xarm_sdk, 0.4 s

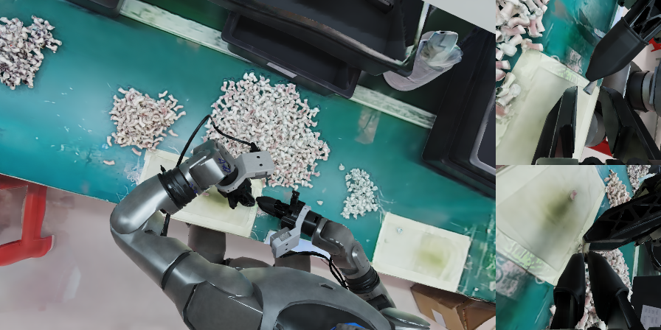R 133 59 63, 12 85 -52, 58 37 73, 5. L 133 82 64, -34 -69 -64, -68 -29 68, 20. Camera 162 241 735, 6 -20 -98, 27 -94 20
right.set_servo_cartesian([133.4, 58.5, 63.2, 125.5, -26.6, 154.3])
right.set_gripper_position(47)
left.set_servo_cartesian([132.9, 82.4, 64.0, 133.3, -21.9, -45.6])
left.set_gripper_position(206)

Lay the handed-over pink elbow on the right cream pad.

right.set_servo_cartesian([140.0, 39.3, 64.4, 125.9, -27.8, 152.2])
right.set_gripper_position(16)
left.set_servo_cartesian([132.6, 91.4, 67.0, 133.5, -22.2, -45.8])
left.set_gripper_position(205)
